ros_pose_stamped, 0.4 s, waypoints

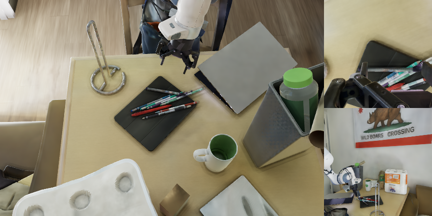R 662 67 90, 20 -17 -97, 22 97 -13, 83. Camera 1281 112 974, -45 -6 -89, -14 99 0
pose: {position: {x: 0.6618, y: 0.0671, z: 0.0905}, orientation: {x: 0.102, y: 0.986, z: -0.076, w: 0.107}}
gripper: {position: 0.0830}

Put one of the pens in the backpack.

pose: {position: {x: 0.7283, y: 0.0765, z: 0.0853}, orientation: {x: 0.074, y: 0.980, z: -0.124, w: 0.138}}
gripper: {position: 0.0833}
